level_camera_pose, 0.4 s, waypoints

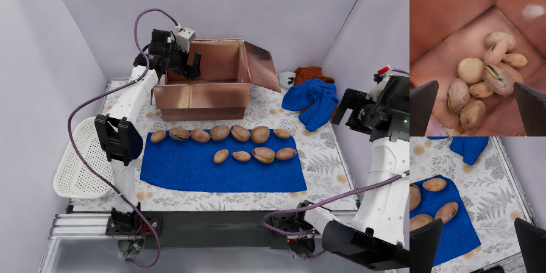R 432 543 374, 28 67 69, 92 1 -39, 84. L -75 592 677, 53 51 68, 79 -1 -61, 92. Camera 852, -2 86 51, 100 2 0
R608636344528567569592501461084 L481648419553551568579499439092

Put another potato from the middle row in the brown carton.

R608636344528567569592501462084 L481644420553547571580501440092
